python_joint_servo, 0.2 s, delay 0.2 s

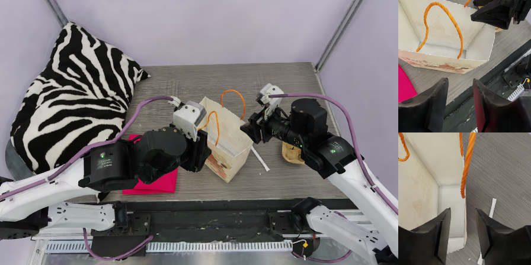R joints 29 51 52 -23 -15 -6, 249 -119 280, 65 66 -37, 71 -70 0, 35. L joints -76 65 78 -45 -29 -29, 143 18 339, 65 -60 -47, -59 -78 20, 34. Camera -110 15 856, 50 2 -87, -1 -100 -3
right.servo_j([0.503, 0.893, 0.916, -0.410, -0.256, -0.105])
right.gripper.move(0.035)
left.servo_j([-1.326, 1.138, 1.365, -0.781, -0.507, -0.514])
left.gripper.move(0.034)

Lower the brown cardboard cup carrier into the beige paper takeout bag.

right.servo_j([0.332, 0.858, 1.118, -0.705, -0.350, -0.152])
right.gripper.move(0.040)
left.servo_j([-1.216, 1.283, 1.404, -0.696, -0.403, -0.466])
